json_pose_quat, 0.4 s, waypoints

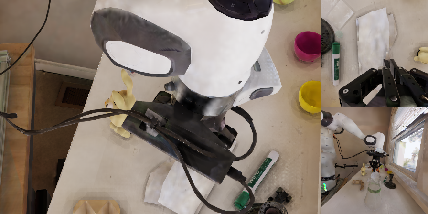R 460 -177 80, -8 5 -100, -81 57 9, 9. Camera 389 -488 720, 5 51 -86, 100 -10 0
{"arm": {"position": [0.460, -0.177, 0.080], "rotation": [0.024, 0.459, -0.887, -0.040], "gripper": 0.009}}

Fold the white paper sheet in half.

{"arm": {"position": [0.460, -0.171, 0.077], "rotation": [0.028, 0.447, -0.892, -0.056], "gripper": 0.000}}
